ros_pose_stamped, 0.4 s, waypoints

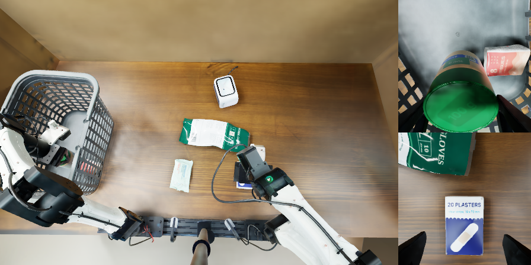R 206 -165 94, 34 -2 -94, -5 -100 0, 89. L 228 533 145, 0 0 -100, -35 -94 0, 67. Camera 55 7 898, 35 2 -94, 3 -100 -1
right_pose: {position: {x: 0.2058, y: -0.1652, z: 0.0940}, orientation: {x: 0.985, y: -0.025, z: 0.171, w: 0.006}}
right_gripper: {position: 0.0890}
left_pose: {position: {x: 0.2282, y: 0.5329, z: 0.1450}, orientation: {x: -0.984, y: 0.180, z: 0.001, w: 0.000}}
left_gripper: {position: 0.0672}

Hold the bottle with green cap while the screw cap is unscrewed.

right_pose: {position: {x: 0.2060, y: -0.1651, z: 0.0939}, orientation: {x: 0.985, y: -0.025, z: 0.171, w: 0.006}}
right_gripper: {position: 0.0893}
left_pose: {position: {x: 0.2594, y: 0.4879, z: 0.3115}, orientation: {x: -0.910, y: 0.363, z: -0.120, w: 0.158}}
left_gripper: {position: 0.0268}
